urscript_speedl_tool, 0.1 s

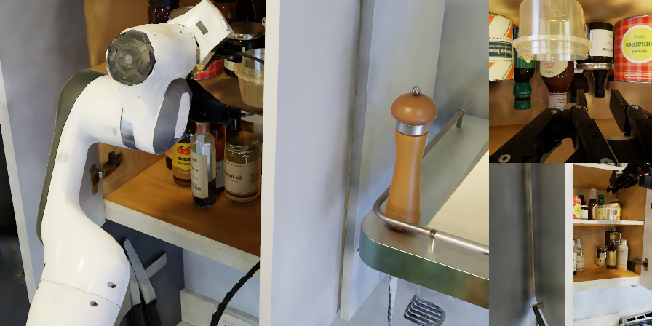R -42 517 1299, 32 31 90, -94 0 34, 31. Camera 1503, 0 50 87, 100 0 0

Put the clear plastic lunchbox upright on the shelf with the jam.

speedl(in_tool([0.000, 0.000, 0.000, 0.00, 0.00, 0.00]), a=5)
rq_move(168)
